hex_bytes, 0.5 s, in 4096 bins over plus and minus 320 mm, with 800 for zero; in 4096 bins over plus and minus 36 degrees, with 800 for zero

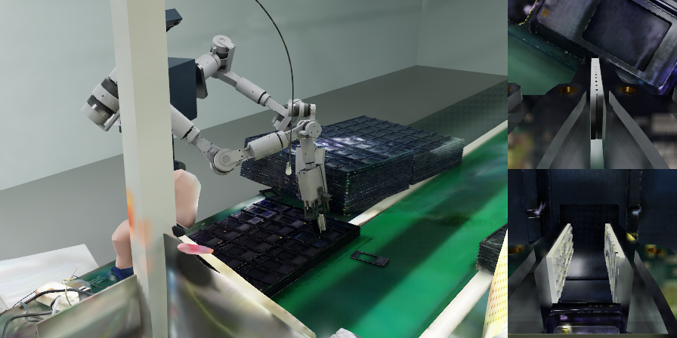R 209 803 1661, 17 98 -14, -63 0 -78, 22. L 185 796 1819, -4 95 -32, -99 1 16, 0. Camera 849, 0 34 94, 100 0 0

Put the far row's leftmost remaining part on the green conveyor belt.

8158037B68058008149B2800800800800800800FFF
